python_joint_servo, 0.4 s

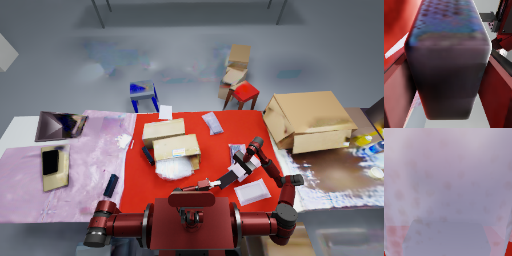R joints 151 -57 -127 -101 68 127 102, 389 -351 127, 0 0 -100, -80 -60 0, 91. L joints -78 -104 146 -93 -58 26 -16, 291 -185 96, 20 -98 0, 0 0 100, 34. Camera -90 -1 1381, 55 0 -83, -1 -100 0
right.servo_j([2.633, -0.999, -2.217, -1.763, 1.179, 2.223, 1.787])
right.gripper.move(0.091)
left.servo_j([-1.361, -1.810, 2.544, -1.623, -1.017, 0.459, -0.271])
left.gripper.move(0.034)

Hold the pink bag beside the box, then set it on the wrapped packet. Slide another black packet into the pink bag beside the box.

right.servo_j([2.596, -1.057, -2.170, -1.788, 1.140, 2.277, 1.807])
right.gripper.move(0.070)
left.servo_j([-1.384, -1.867, 2.512, -1.555, -1.056, 0.472, -0.212])
left.gripper.move(0.010)
